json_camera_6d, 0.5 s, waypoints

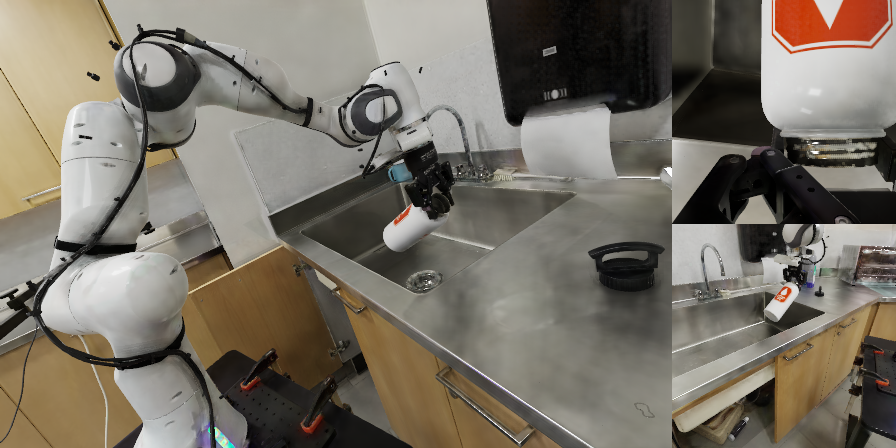R 252 -34 782, 42 88 23, 75 -47 47, 64. Camera 400, -32 -90 -31
{"arm": {"position": [0.252, -0.034, 0.782], "rotation": [-0.518, 0.023, 0.855, 0.748, -0.473, 0.466], "gripper": 0.064}}

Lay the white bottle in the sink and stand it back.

{"arm": {"position": [0.224, -0.089, 0.587], "rotation": [-0.349, 0.430, 0.833, 0.717, -0.449, 0.533], "gripper": 0.023}}
